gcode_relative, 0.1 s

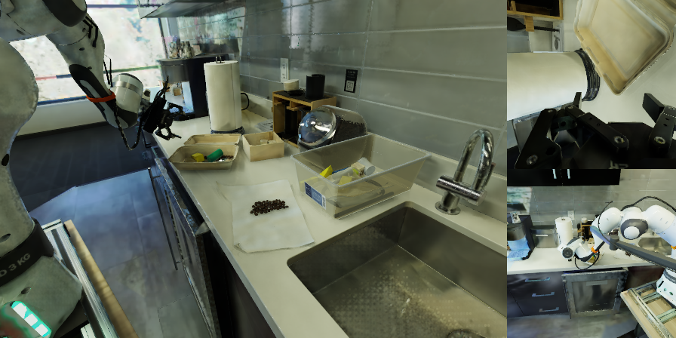R 600 532 84, 81 -16 -57, -56 11 -82, 88. Camera 82 -434 418, 61 65 -46, 71 -70 -5

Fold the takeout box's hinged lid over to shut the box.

G91 G1 X0.0 Y0.0 Z0.0 A0.0 B0.0 C0.0 S87.4
